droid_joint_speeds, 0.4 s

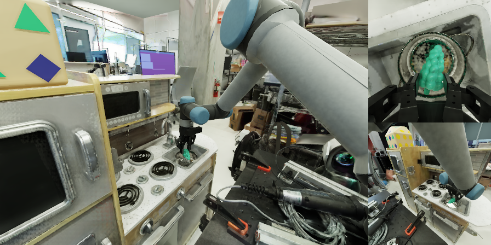R joints -206 -33 84 -141 -90 168, 690 -183 30, -1 0 -100, 23 97 0, 37. Camera 229 398 484, 59 -72 -36, -76 -65 4

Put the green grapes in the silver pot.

[0.00, 0.12, -0.04, -0.07, 0.00, 0.02, 1.00]
